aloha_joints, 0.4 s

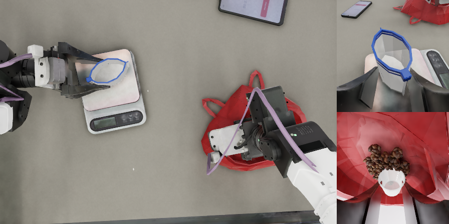R joints 15 96 54 -48 10 -89, 280 -297 29, 3 -17 -99, 97 24 -1, 34. L joints -8 128 57 60 79 12, 397 86 57, 6 -100 -3, -100 -6 0, 49. Camera 302 0 706, 2 -9 -100, 2 -100 9
[-0.132, 2.242, 0.987, 1.054, 1.378, 0.207, 0.54, 0.258, 1.680, 0.951, -0.834, 0.182, -1.555, 0.38]

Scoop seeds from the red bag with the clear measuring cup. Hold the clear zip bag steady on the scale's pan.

[-0.132, 2.242, 0.987, 1.054, 1.378, 0.207, 0.49, 0.259, 1.680, 0.957, -0.839, 0.209, -1.546, 0.27]
